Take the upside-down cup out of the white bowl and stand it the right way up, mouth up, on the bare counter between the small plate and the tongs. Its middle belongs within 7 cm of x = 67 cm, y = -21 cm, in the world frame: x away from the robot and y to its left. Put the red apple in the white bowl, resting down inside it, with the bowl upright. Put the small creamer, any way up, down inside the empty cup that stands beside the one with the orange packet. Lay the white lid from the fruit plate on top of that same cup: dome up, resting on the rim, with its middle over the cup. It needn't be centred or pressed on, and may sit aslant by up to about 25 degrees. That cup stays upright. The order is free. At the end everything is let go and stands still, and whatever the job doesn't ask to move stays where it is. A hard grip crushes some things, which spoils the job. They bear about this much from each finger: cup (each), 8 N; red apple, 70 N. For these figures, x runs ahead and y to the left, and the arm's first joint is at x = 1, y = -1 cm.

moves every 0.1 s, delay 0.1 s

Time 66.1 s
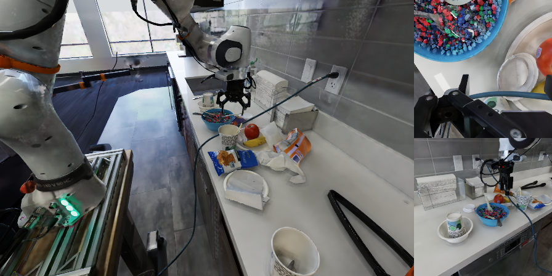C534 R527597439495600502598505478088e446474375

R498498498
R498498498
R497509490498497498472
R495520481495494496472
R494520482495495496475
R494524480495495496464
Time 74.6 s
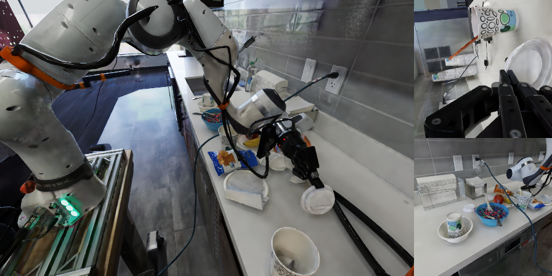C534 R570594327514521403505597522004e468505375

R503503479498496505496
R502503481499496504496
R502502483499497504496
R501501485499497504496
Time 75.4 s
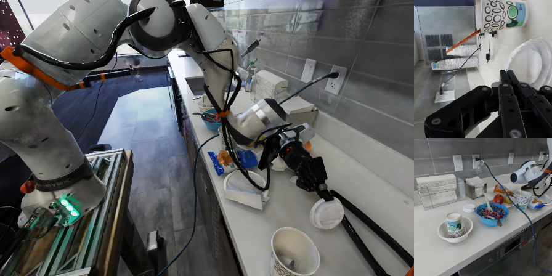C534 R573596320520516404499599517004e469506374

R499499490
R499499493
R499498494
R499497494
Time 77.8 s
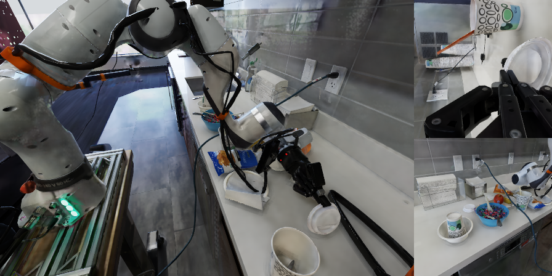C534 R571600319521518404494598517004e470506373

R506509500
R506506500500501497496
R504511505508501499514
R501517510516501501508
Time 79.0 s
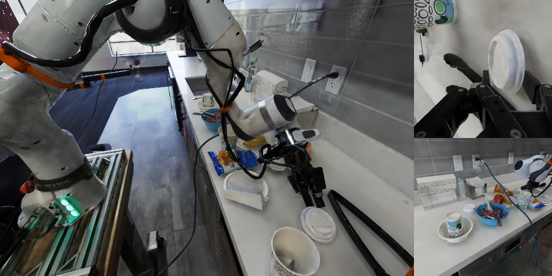C534 R573614327517561423489579560049e470498361

R486500513528499508522
R485495514527499508513
R485488516527498508517
R485484517527498508510
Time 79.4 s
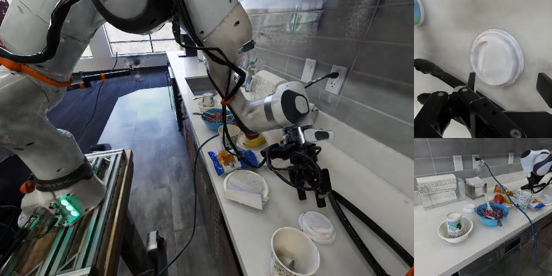C534 R572615330513581442485559579075e469492351

R487484510528498508512
R489486501527498507505
R492492488526498507500
R494498480523497506500
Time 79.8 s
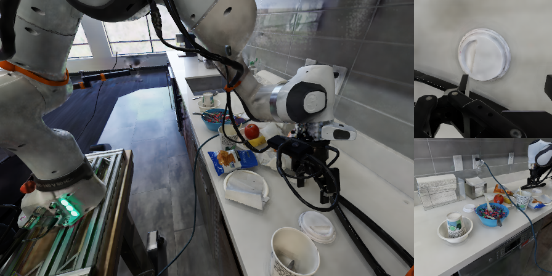C534 R572610332507594467482534592088e466487341

R496502481519497505500
R499504485516497504500
R501504492513498503500
R502506496511498503500
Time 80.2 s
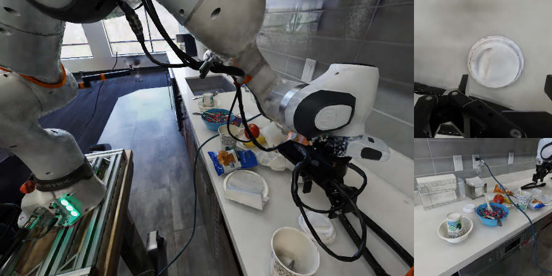C534 R571608323503599485481515597088e465486330

R502507498509498503500
R501508499508498504500
R500508499507498504500
R500507498507498504500
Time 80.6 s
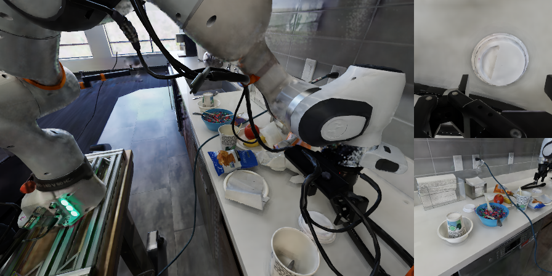C534 R572608320504600493480508598088e465487326

R499507498507498504500
R498506500506499504500
R497506502504499504500
R497506505503499504500
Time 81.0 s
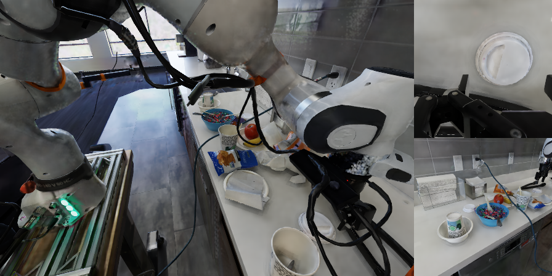C534 R573609318503600498480503598088e465489323

R496506507502498504500
R496506508502498503500
R496506507502498503500
R497505505501499503500
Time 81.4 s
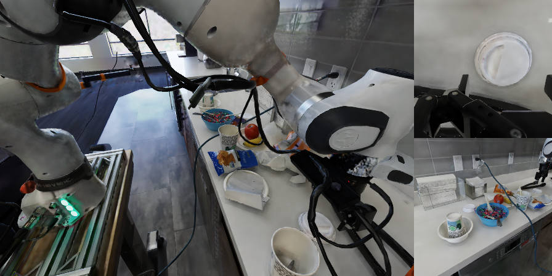C534 R573609318502600499480501598088e465490323

R498503503
hold
hold
hold
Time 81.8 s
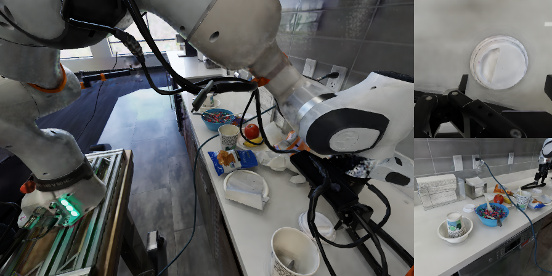C534 R572610320500600500479500598088e466490323

hold
R499500498
R499500497
R499500497
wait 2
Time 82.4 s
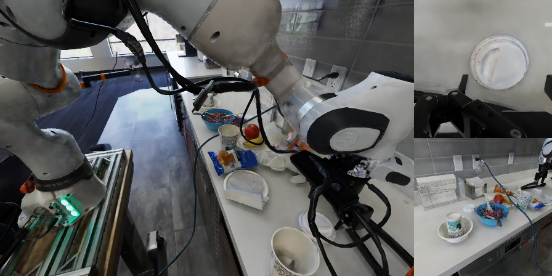C534 R572610319499600500479500598088e466491323

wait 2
R500511501
R499520501
R500522501
R501526501
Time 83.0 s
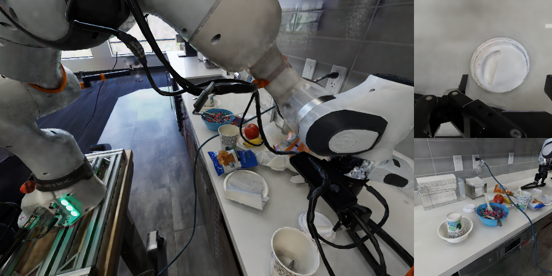C534 R572612319498600499479500598088e467491323

R504524500
R506522500
R507517500500500497500
R508514500500500497500
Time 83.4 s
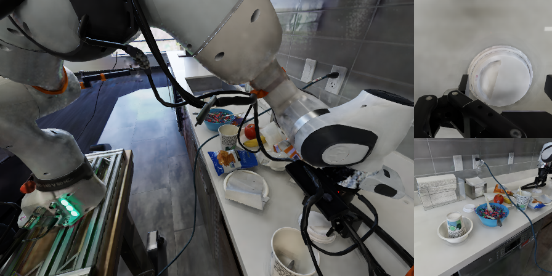C534 R570619320497600500479500598088e468494323

R508512500500500497500
R507512499500500497500
R507513499500500497500
R507514499500500497500
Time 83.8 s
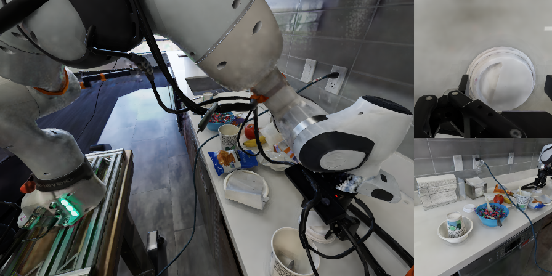C534 R570621320497600500479499598088e469496323

R507512499500500497500
R507509499500500497500
R507506500500500497500
R507504500499499497500
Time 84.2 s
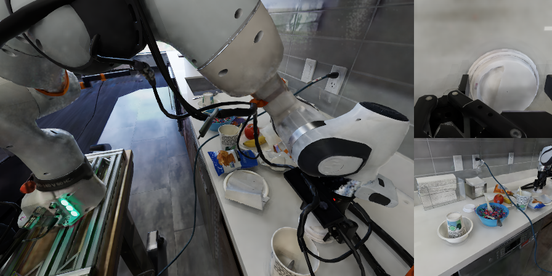C534 R570624320497600501479499598088e470497323

R506503500
R504503499
R502502499
R501501498
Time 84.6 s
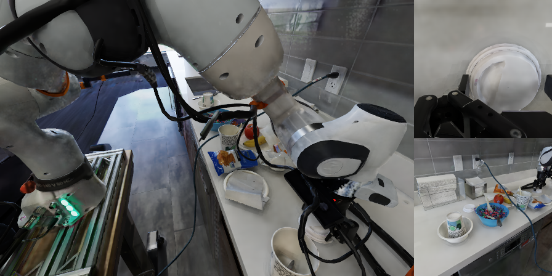C534 R572625320499600500479499598088e470498323

hold
hold
hold
hold
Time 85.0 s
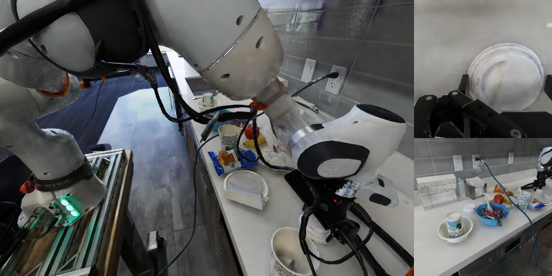C534 R572625320500600500478500598088e470498323

hold
R499500500500501500460
R499500500500501500460
R499500500500501500460
R498500501501501500460
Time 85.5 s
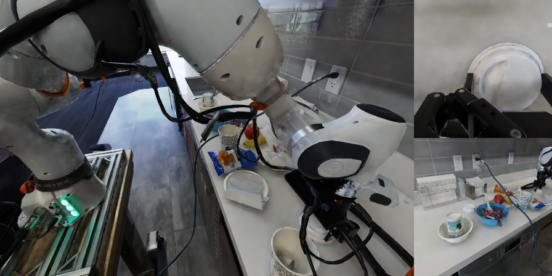C534 R572625319500600500478500598079e470498323

R498500501501501500460
R498500501501501500460
hold
hold
hold
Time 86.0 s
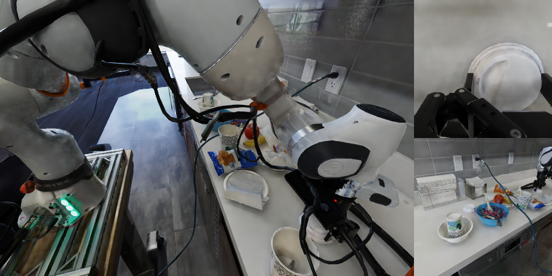C534 R573625319500600500479500598078e470498323

hold
R497477499
R495454498
R493432497
R488417498
R480414497500498503490
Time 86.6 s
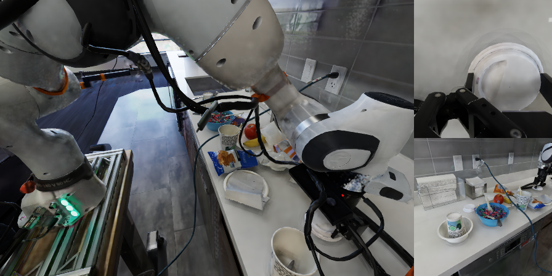C534 R574616318502600500481501598077e468494323

R474418496500497503490
R464434489501497503490
R456448482501497503490
R450468476501497504490
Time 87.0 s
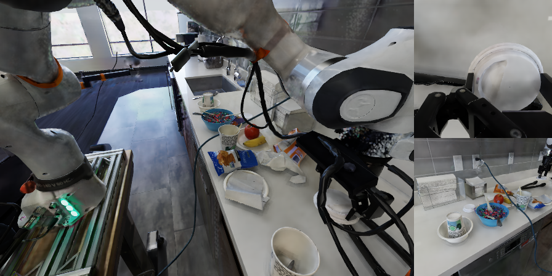C534 R571593315503600499482502598077e460481324

R447481474501497504490
R449488477502497503490
R461491486502497502490
R468492489501497501490
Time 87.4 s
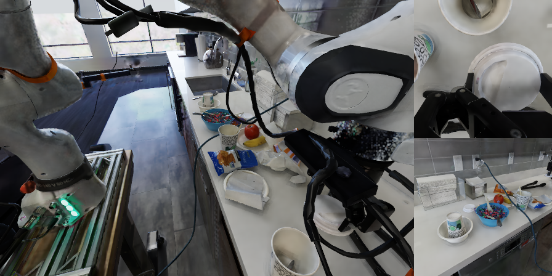C534 R559588305500600499482501598077e451473322

R474492492501497500490
R477492493501496500490
R479492493501497499490
R482492493501497499490
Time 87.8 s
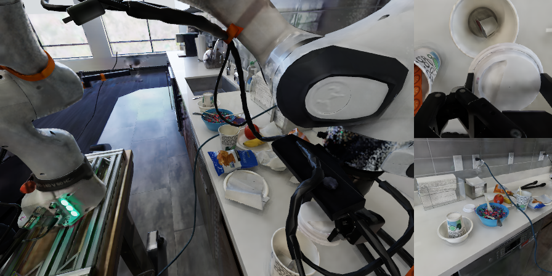C534 R552588302499600499482500598077e447470322

R485492495501497499490
R487492496501497499490
R488492497501497499490
R489492497500497499490
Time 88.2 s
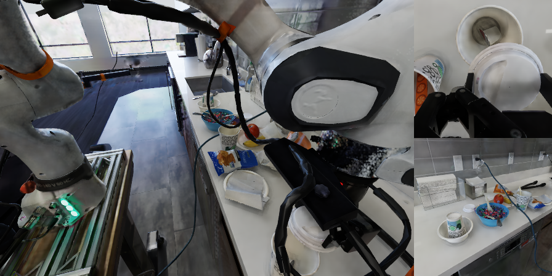C534 R549588299499600500482500598077e445468322

R489493496500497499490
R491493498500497499490
R493493499501497499490
R495493500501497500490
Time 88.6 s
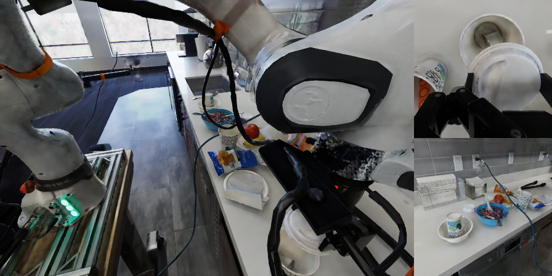C534 R546588298499600500482500598077e444467322

R496492500501497500490
R497493501
R497493501
R497493501
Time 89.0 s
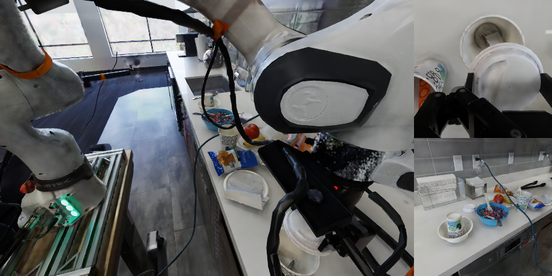C534 R546588298500600500481500598077e443467322

R496495500
R496497500
R497499500
R498500501
